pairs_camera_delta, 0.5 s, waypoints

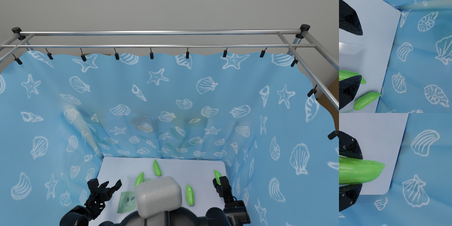R 360 474 1197, 5 -17 98, 97 -22 -9, 47. L -363 447 1090, 13 -19 97, 97 -20 -17, 79. Camera 1313, -3 -64 -77

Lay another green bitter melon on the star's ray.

R: position x=-105 y=-18 z=+17 rotation rx=+1.2 ry=+8.7 rz=+10.9 grip=-22 | L: position x=+0 y=+0 z=+0 rotation rx=+0.0 ry=-0.1 rz=+0.0 grip=+1
